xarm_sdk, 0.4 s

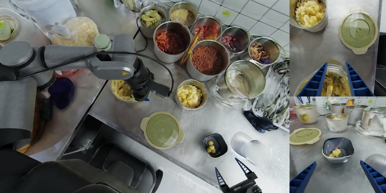R 279 -396 68, 57 74 -36, 79 -61 0, 100. L 376 66 163, 1 -38 -93, -99 -10 3, 41. Camera 223 4 839, 20 11 -97, 49 -87 0
right.set_servo_cartesian([278.8, -395.5, 68.4, 179.7, -69.2, 52.4])
right.set_gripper_position(843)
left.set_servo_cartesian([376.4, 65.9, 162.9, 178.3, -22.2, -83.4])
left.set_gripper_position(348)

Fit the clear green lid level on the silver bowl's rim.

right.set_gripper_position(850)
left.set_servo_cartesian([370.2, 45.3, 157.6, 178.8, -21.7, -85.1])
left.set_gripper_position(355)
